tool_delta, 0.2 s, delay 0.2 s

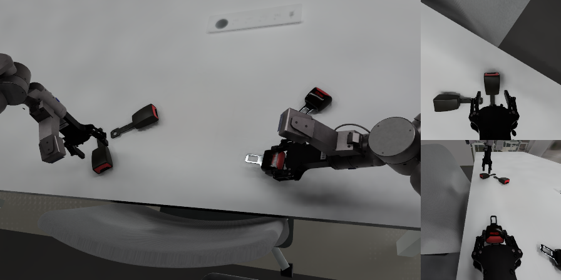R -57 640 292, -81 54 24, 29 0 96, 50. L -547 639 399, 6 99 -16, -93 0 -36, 69. Camera 689, -27 83 48, 95 31 0

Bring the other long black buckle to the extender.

R500500500500500500478 L508499520500500500501
